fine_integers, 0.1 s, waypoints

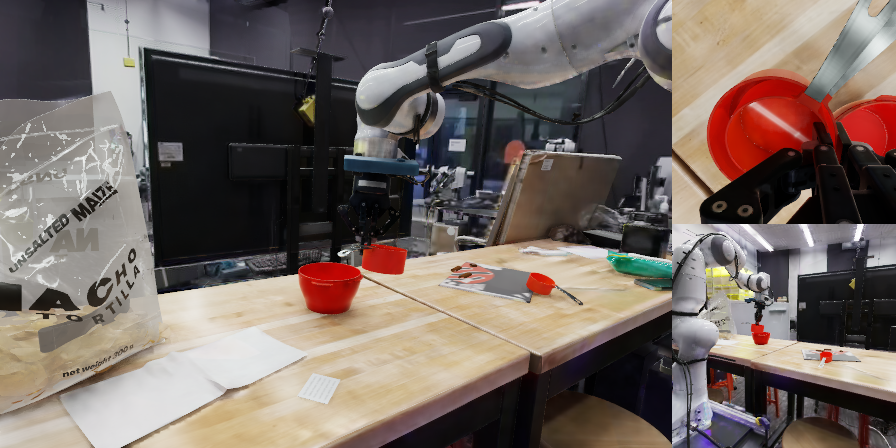R 565 97 147, -9 14 -99, 65 76 5, 8. Camera -7 616 330, 78 -60 -17, -60 -80 4
56480,9661,14669,-10450,-28201,-1480,793

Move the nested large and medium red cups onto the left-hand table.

53280,9582,13169,-5708,-29716,-821,40
